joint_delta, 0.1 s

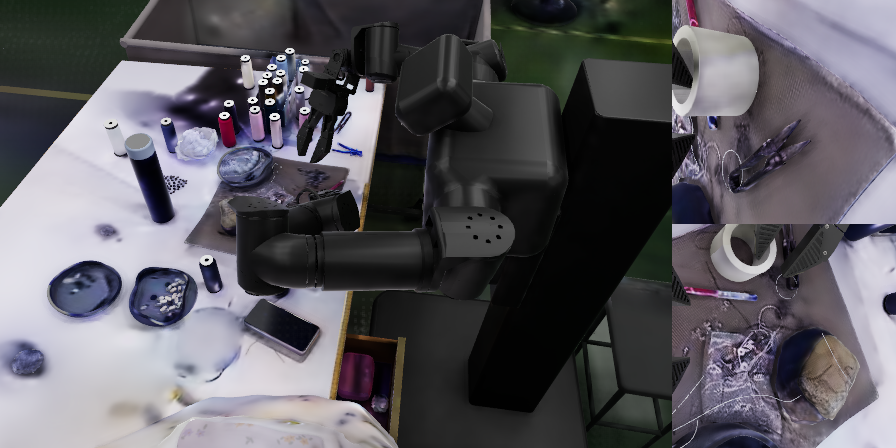R joints 22 -51 -25 -144 -12 67 67, 350 -283 347, 28 48 -83, 84 -55 -3, 37. L joints -101 15 -130 -121 -73 3 -42, 343 -131 283, 39 -62 -68, 85 53 1, 32. Camera 114 755 1325, 10 -64 -76, -99 -16 0

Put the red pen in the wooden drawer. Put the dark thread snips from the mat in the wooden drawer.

R500500500500500500500499 L486530527466511475490501
